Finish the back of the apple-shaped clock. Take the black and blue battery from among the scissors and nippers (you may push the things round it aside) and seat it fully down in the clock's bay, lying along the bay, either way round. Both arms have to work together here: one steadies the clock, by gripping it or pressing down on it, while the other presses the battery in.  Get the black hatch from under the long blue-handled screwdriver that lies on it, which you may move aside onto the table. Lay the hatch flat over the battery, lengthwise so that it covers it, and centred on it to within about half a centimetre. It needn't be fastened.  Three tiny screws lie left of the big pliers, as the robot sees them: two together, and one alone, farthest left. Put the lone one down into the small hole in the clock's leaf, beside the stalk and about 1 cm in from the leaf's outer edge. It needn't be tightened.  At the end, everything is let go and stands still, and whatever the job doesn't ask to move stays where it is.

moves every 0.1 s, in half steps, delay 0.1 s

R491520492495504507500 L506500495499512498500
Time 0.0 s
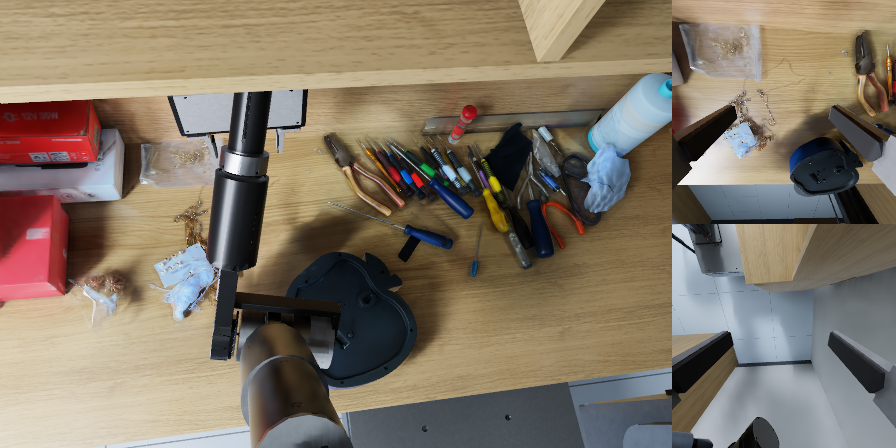C568 R718606318497600500494500600082e767607310 L487668342501600499599499514082e488651276

R483540483489508512500 L510498487499524498500
R470570468481514521500 L520496478497540497494
R457596455475518529500e553556371 L529496470495554494494
R452608446471520530500e552552351 L530498467495562494493
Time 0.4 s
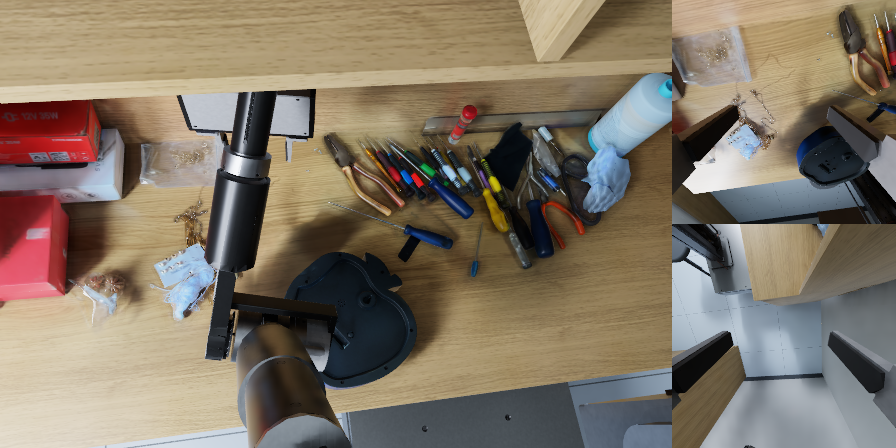C568 R712617314483598491500509600082e771614298 L492667340504600497599496490078e487650275

R451610442469522529500 L531498466496564493495
R444608440471522530500 L530500464495564491494e488502489
R440606438471522530500 L530502464495564491495
R434598438474522528500 L528504465497562490493
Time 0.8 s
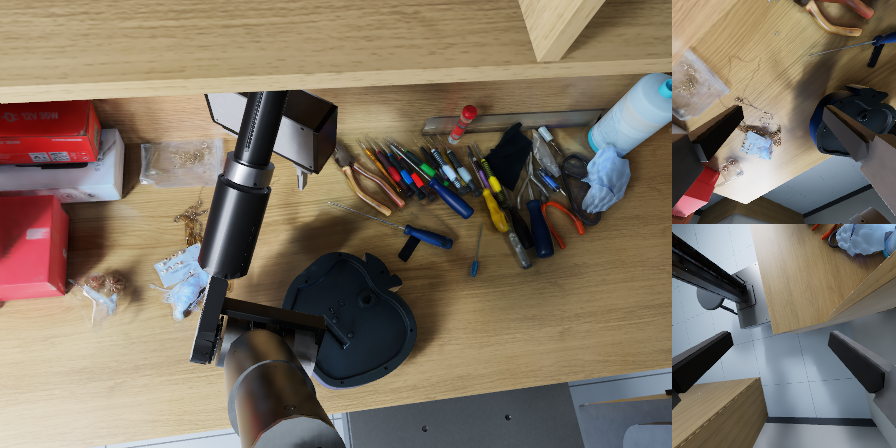C568 R699640304458588478511529595082e777625267 L500666332508599490583488445070e483650274

R427592441478524527500 L527504464497562487494
R412588446481524527495 L526508462498564486493
R403580454485522526495 L525510461498562486494
R390568470491522523490 L523512459497562484493
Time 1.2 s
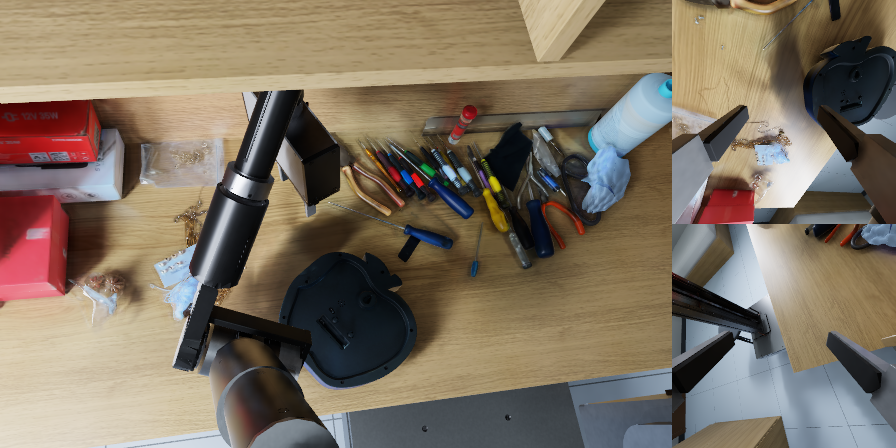C568 R682659294437574476520545587078e773633241 L506667324512598483545480413061e479650272

R382560484496522519491 L523514462499562483494
R379546503499520514488 L520516462500560482493
R373536513500520513490 L519518458499562480494
R374520536506520510487 L516522457499562480493
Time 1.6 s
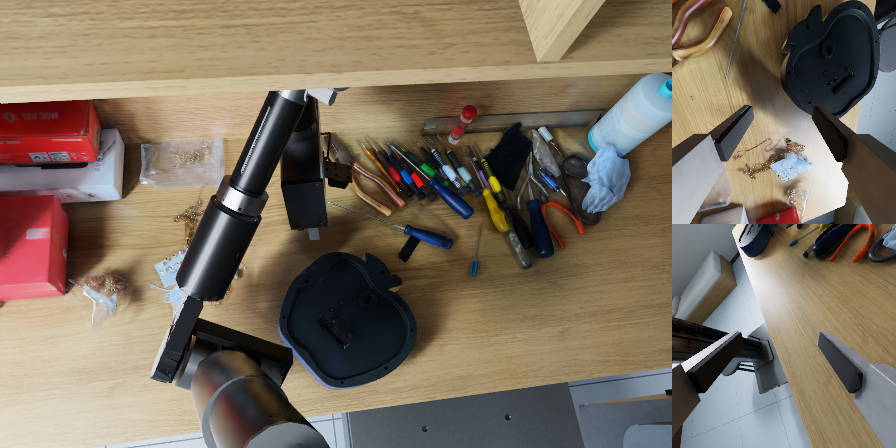C568 R657672292425565486528549583063e757644230 L511670317516596476497476403051e474650268

R379510552508520506490 L515524459500560479494
R383504570513524500487e397560530 L514528457501558476492
R388502579515526496489e392554536 L512530456501558473494
R403498593515526487485 L508532457501558473493
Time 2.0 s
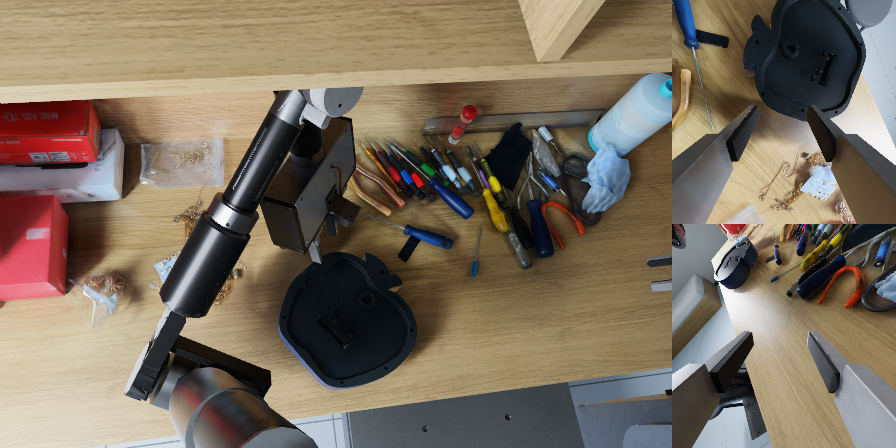C568 R633676305424565505542543580045e737657234 L515675308521593468450482415041e468650264

R415498604516528479487 L506534458502554475494
R443502616514524473488 L506530464500544479494
R465502626510522471491 L504526468500536482495
R481512626507520471495 L500516479501524489500
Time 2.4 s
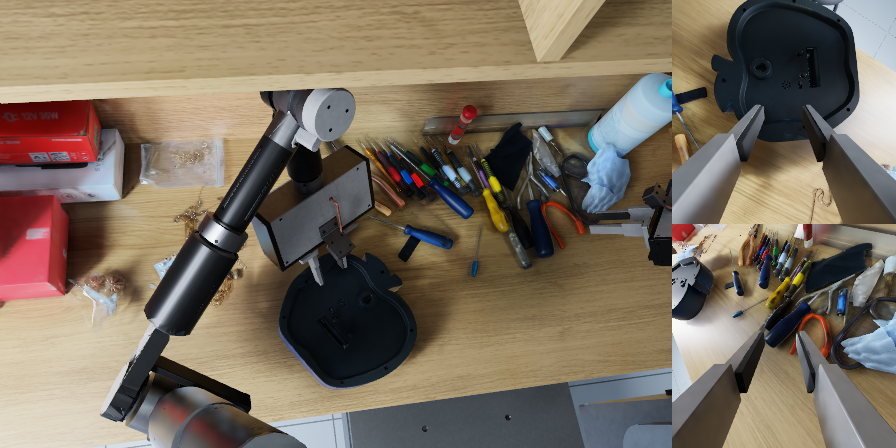C568 R619677327440576525563526573026e715664250 L518681301525589461420496440033e464650259

R487522624505516472500 L499512483499516493500
R487542587503510482500 L499506490500508497500
R487554556502504493500 L498502494
R492550528 L497502497
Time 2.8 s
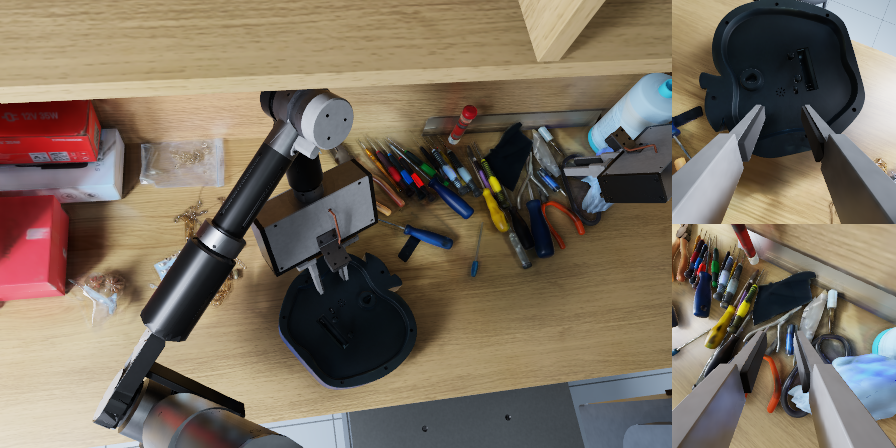C568 R616684350456583534574512566023e703664268 L518683299525587458414500449032e462650257

R493534514 L497502497
R497516505 L497502497
R501504502
hold
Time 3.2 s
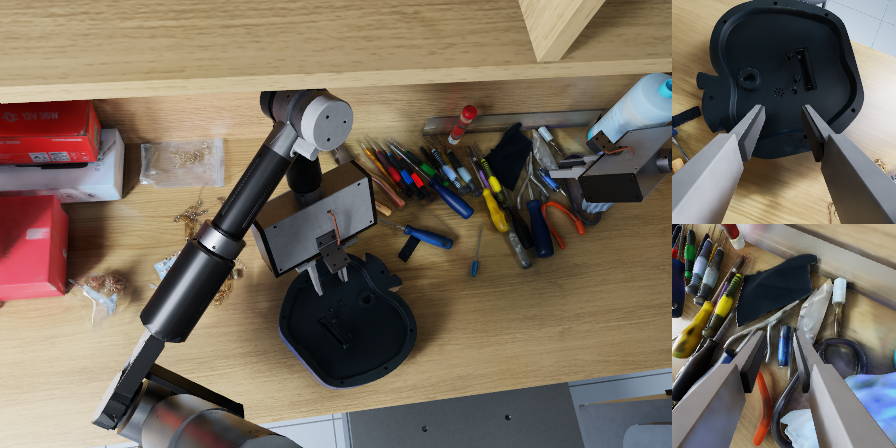C568 R615691353457584533575512565022e702664268 L518683298525587458414500449032e462650257

hold
R503516497502508499495
R506530495502516499495
R504530492498510501500
R500524497
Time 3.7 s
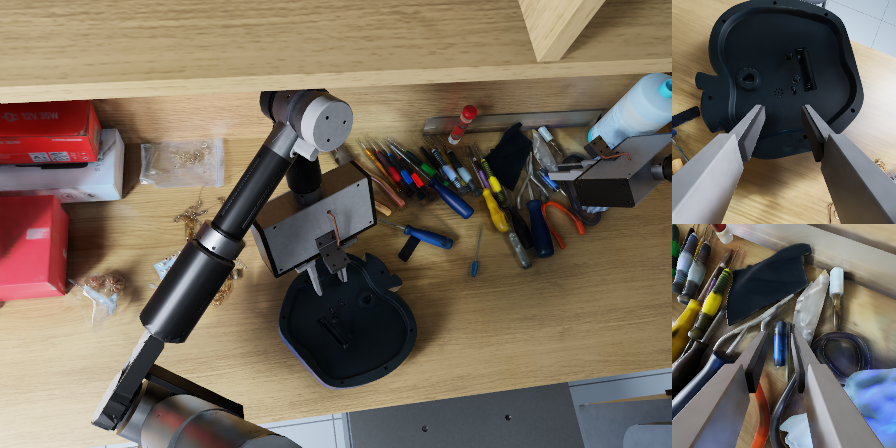C568 R616694352460584537579511561018e702665265 L518683298525588458414500449032e462650257

R500516500
R500508500
hold
hold
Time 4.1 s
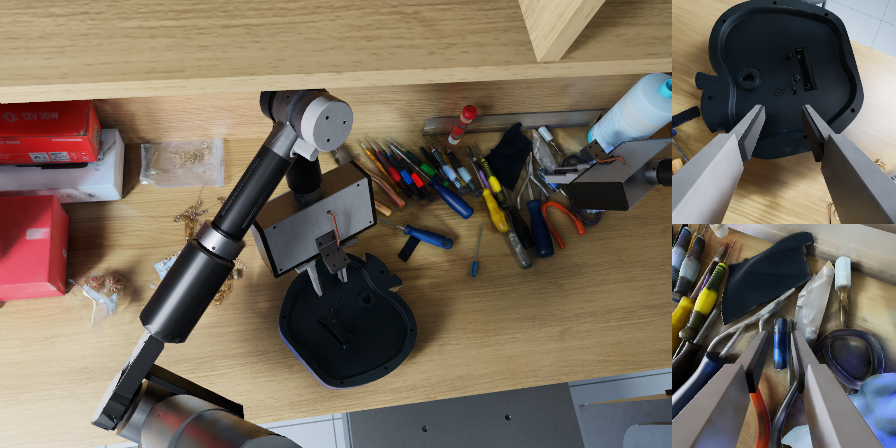C568 R616696352460584537579512560018e702665263 L518683298525588458414500449032e462650257

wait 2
R500504500
R502506499
R502504499
R500504500
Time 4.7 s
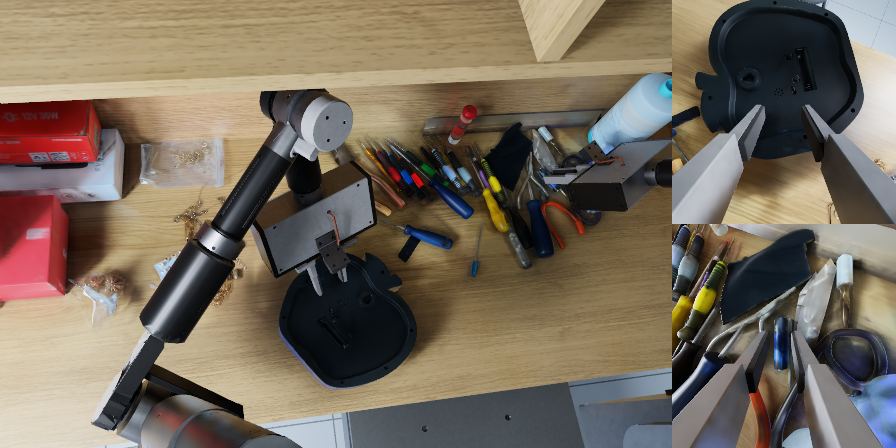C568 R616697352459584537579512560018e702665263 L518683298525588458414500449032e462650257

R500506500
R500506500
R500504500
R500504500
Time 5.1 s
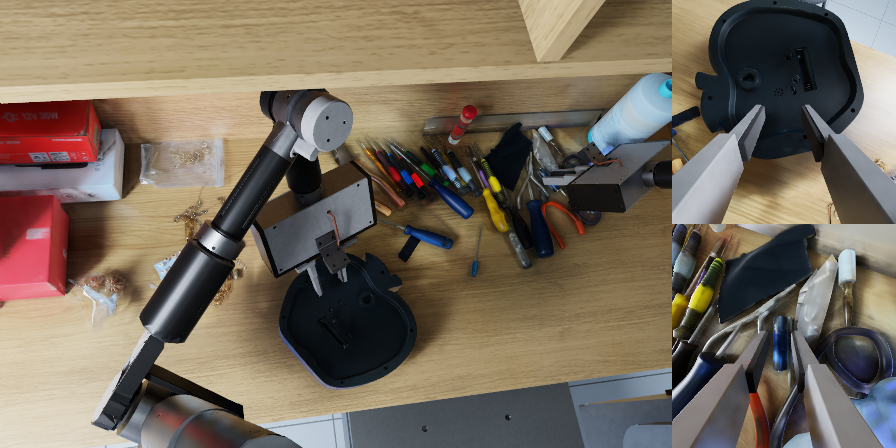C568 R616698352459584537579512560018e703665263 L518683298525588458414500449032e462650257

R500504500
R500504500
R501506502
R500506500
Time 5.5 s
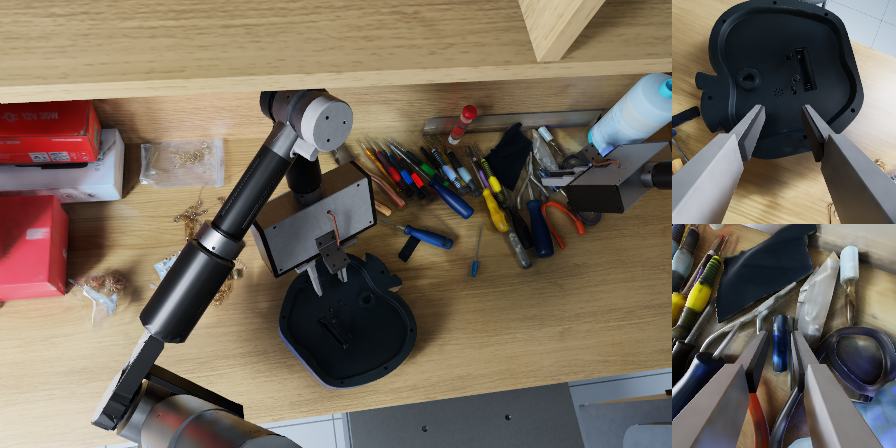C568 R615699352459584537579512560018e703665262 L518683298525588458414500449032e462650257

R500504500
R502506499
hold
hold
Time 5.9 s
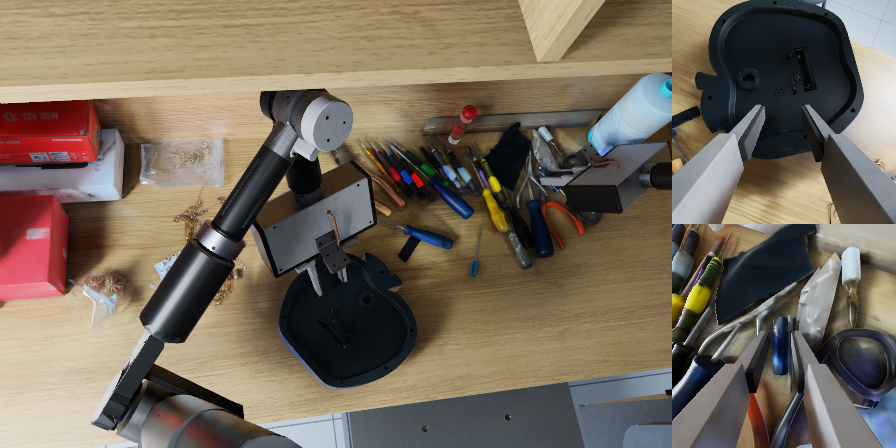C568 R615699353459583537579512560018e703665262 L518683298525588458414500449032e462650257

R500500500
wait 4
R502502499500500500490
R502502499500500500490
hold
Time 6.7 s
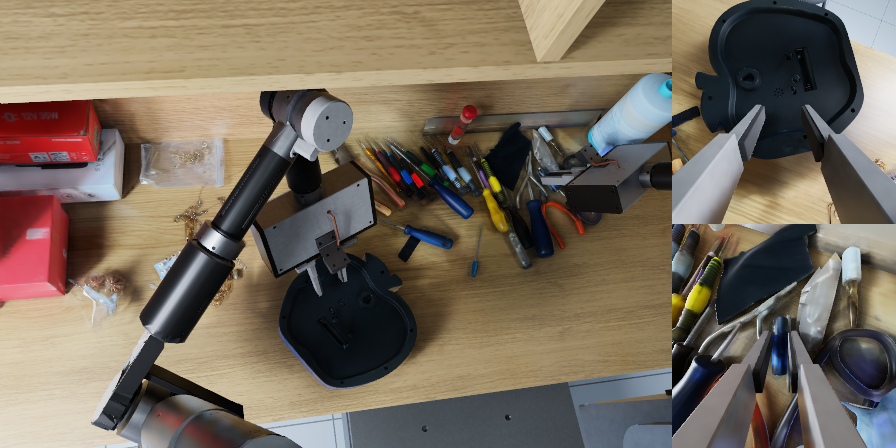C568 R615699353459583537579512560013e703665262 L518683298525588458414500449032e462650257

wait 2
R500500500500500500504
hold
R500490500
R502478499
R500464500
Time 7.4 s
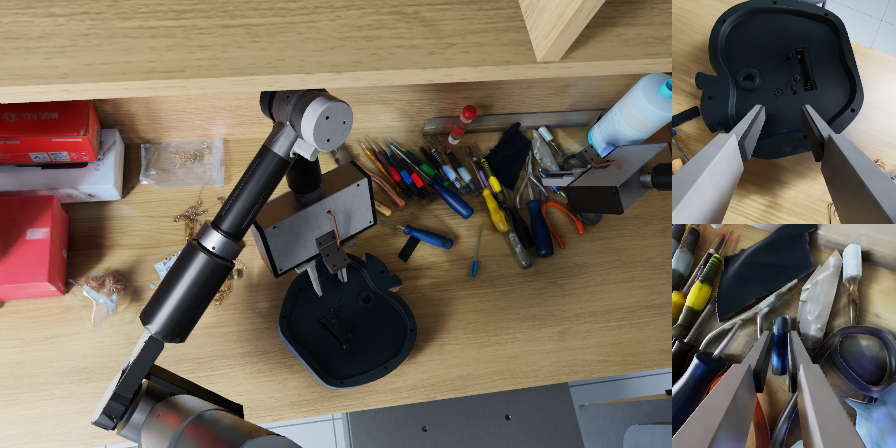C568 R615699352459584536579512560012e703665262 L518683298525588458414500449032e462650257

R500458500
R498466501
R500474503
R498486501
